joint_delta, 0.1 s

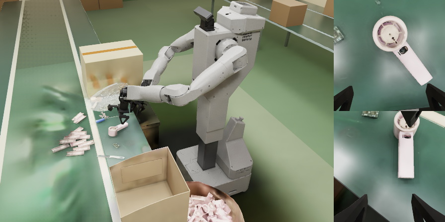R joints -27 -53 58 107 -63 -32 -18, 562 -138 101, 61 38 -70, 53 -85 0, 55. L joints 73 16 -97 -70 140 34 -60, 674 -61 124, 22 -4 -97, -14 -99 1, 89. Torso joints -271. Base. Camera 998 1568 1307, -31 -77 -56, -93 37 0

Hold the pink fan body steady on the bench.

R500500500500500500500501 B510500500
